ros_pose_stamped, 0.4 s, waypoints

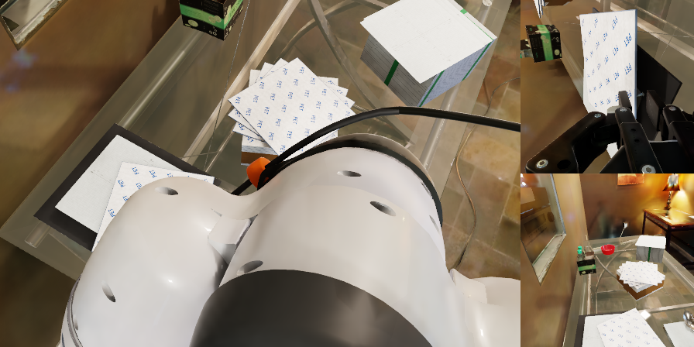R 323 352 60, 89 -15 -43, -41 11 -90, 22. Camera 151 201 801, 45 -6 -89, -3 -100 6
pose: {position: {x: 0.3231, y: 0.3521, z: 0.0597}, orientation: {x: -0.532, y: 0.655, z: -0.401, w: 0.355}}
gripper: {position: 0.0221}

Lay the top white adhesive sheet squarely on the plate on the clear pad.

pose: {position: {x: 0.3691, y: 0.3463, z: 0.0357}, orientation: {x: -0.540, y: 0.648, z: -0.414, w: 0.342}}
gripper: {position: 0.0223}
